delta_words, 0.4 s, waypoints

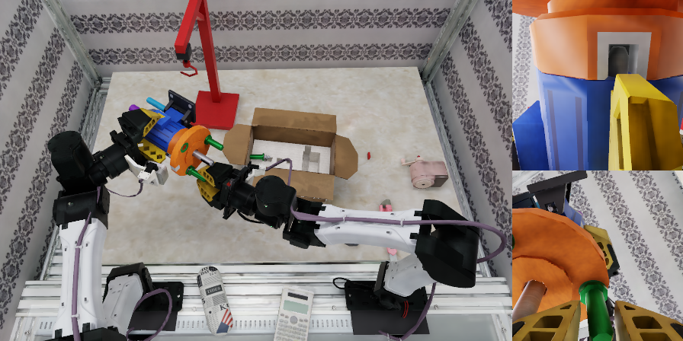R -126 671 362, -87 4 49, -20 88 -43, 21. L -220 624 446, 69 13 71, -7 99 -11, 86. Camera 956, -2 87 49, 100 2 0

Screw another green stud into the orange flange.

R right 3 up 3 away 1 tipaway 25 tipright 14 close 1 L left 7 down 2 away 7 ccw 3 tipleft 1 close 40
